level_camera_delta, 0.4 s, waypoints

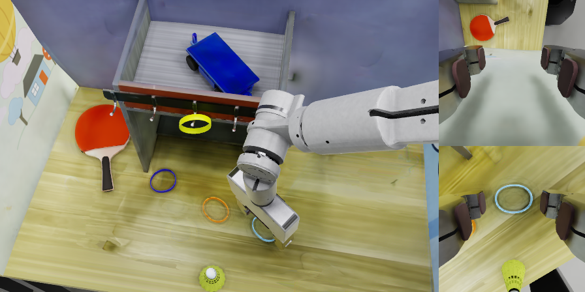R 112 1057 332, 12 99 10, 66 0 -75, 101. L -425 577 433, 2 100 -1, -15 -1 -99, 102. Camera 1092, 0 89 46, 100 0 0

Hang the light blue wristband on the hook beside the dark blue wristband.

R504513502500500500485 L499499500500500500500
